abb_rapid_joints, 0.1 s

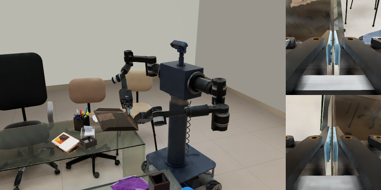R joints -6 30 -108 112 39 -48, 494 -48 85, 27 74 -62, 96 -20 18, 3. L joints 4 43 -72 40 -70 -87, 529 116 84, -5 -79 -61, -96 20 -19, 3. Torso joints 54. Base. Camera 1311 1465 860, -50 -80 -34, -85 53 0
T_ROB_R: MoveAbsJ [-6.0,30.2,-107.9,112.3,39.3,-48.5], vmax, fine, tool0;
T_ROB_R: g_MoveTo 3.0;
T_ROB_L: MoveAbsJ [4.4,43.0,-72.3,40.2,-70.4,-86.9], vmax, fine, tool0;
T_ROB_L: g_MoveTo 2.9;
Set_torso [54.0];
Set_base [0.0,0.0,0.0];

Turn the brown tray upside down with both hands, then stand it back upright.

T_ROB_R: MoveAbsJ [-3.6,29.2,-111.7,104.2,36.0,-45.1], vmax, fine, tool0;
T_ROB_R: g_MoveTo 0.0;
T_ROB_L: MoveAbsJ [3.1,38.1,-78.1,39.7,-65.5,-81.6], vmax, fine, tool0;
T_ROB_L: g_MoveTo 0.0;
Set_base [-0.1,0.0,0.0];
